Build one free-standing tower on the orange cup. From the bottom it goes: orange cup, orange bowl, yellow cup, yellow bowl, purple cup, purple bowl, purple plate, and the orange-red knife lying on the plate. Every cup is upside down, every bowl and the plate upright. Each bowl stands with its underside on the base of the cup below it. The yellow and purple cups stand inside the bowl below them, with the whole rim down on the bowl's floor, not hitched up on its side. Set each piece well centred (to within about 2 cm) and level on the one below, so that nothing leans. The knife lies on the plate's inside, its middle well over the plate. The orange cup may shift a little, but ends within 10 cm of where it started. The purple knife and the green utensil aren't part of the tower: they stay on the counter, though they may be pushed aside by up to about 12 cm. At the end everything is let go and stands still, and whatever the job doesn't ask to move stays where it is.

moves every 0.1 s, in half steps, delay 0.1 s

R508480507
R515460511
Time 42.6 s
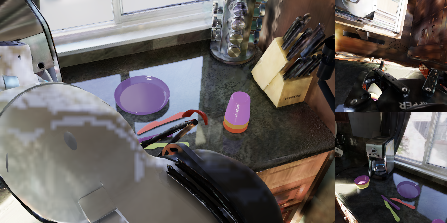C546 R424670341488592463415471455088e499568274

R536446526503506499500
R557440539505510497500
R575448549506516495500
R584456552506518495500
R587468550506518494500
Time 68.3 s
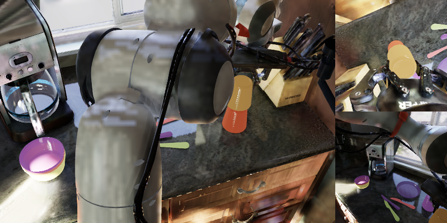C546 R554677444499600500400499504063e497579343

R435460440
R424480428
R418496420
R418504420
R420512422
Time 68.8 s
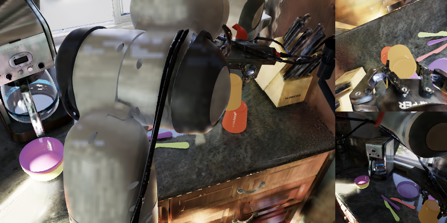C546 R543671436499600497400499505063e494572333

R419516424507502498490
R420518427507500498490
R420520429507500498490
R419520431509500497490
R421522431509502497490
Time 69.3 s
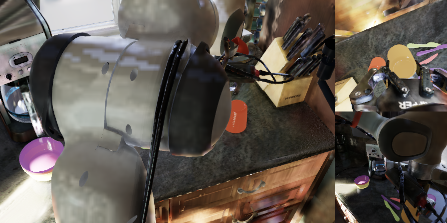C546 R530675424499600496400499505063e492567321

R421524431509502497490
R423526432509500497490
R426528435508500496490
R427530437508500496490
R433534441509502497490
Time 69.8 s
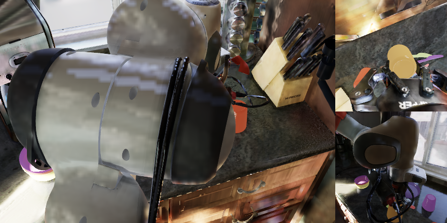C546 R516682413499600496400499505063e491565310

R437538447509502497490
R447540454509502497490
R456540461509500497490
R469538471508500496490
R479536481508500496490
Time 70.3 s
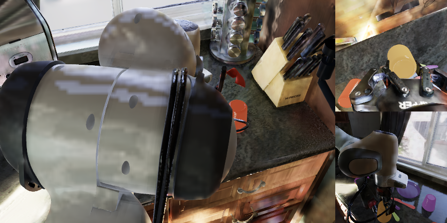C546 R506691405499600496400499505063e491564306

R487522489508502496490
R493522496508502496490
R496522501508502496490
R497518503508500496490
R497520503505500497490
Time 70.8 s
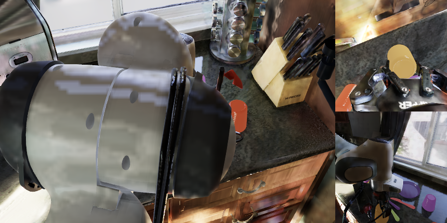C546 R504696402499600497400499505063e491564306

R497520503505500497490
R496516505505500497490
R496518505507500498490
R496518505507500498490
R494518505507500498490
